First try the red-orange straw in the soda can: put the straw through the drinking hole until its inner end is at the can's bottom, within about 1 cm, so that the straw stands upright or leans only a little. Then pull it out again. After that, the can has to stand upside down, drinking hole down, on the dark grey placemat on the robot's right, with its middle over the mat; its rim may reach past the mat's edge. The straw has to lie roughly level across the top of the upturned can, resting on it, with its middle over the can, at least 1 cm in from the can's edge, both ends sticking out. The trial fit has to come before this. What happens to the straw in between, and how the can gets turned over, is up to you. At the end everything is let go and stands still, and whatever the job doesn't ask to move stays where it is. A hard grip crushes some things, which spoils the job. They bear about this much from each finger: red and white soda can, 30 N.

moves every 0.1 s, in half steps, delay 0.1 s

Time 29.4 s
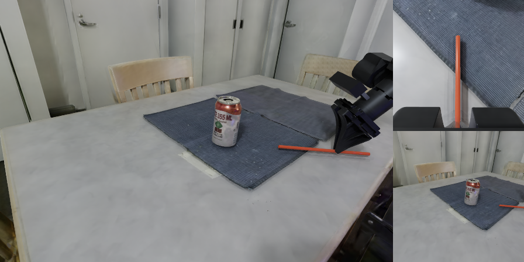C528 R596574374442581504506500600005

R498500499500500500521
R498500499500500500521
R498500499500500500518
hold
hold
hold
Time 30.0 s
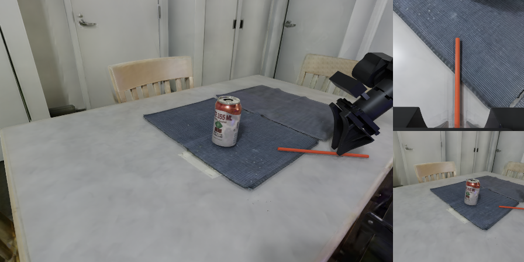C528 R596574374442581504506500600025

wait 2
R500490497
R500482497
R493462499502502501500
R484442501503504502500
R451426508514512511540
R418416515521520519540
R383424520529528531536
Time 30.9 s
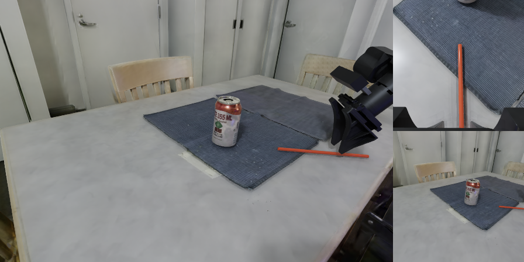C528 R590567372439579507509497600059

R366440522529536541514
R361450529526540551500
R358444539526540561500
R360430553523538571500
R360428556521532577500
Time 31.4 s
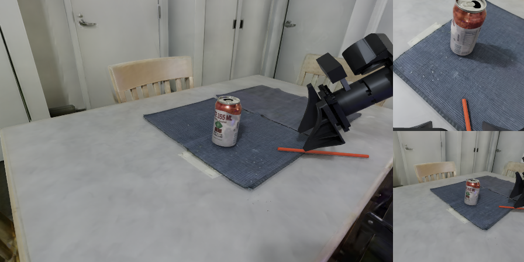C528 R564563371424559526525490596072

R374434549514526577500
R385436537509518573500
R410434531507512563500
R429434526508510555500
R454438523508508539500
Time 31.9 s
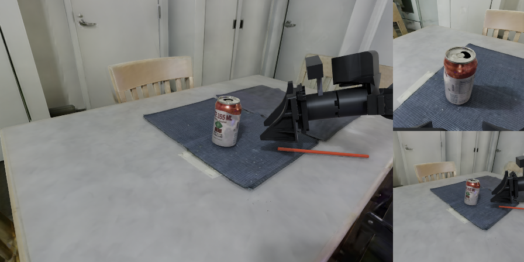C528 R545560375411529535536499593072

R472448519508506526500
R483458515506504515500
R489472514505504509500
R490480513502502507500
R491480511504502505500
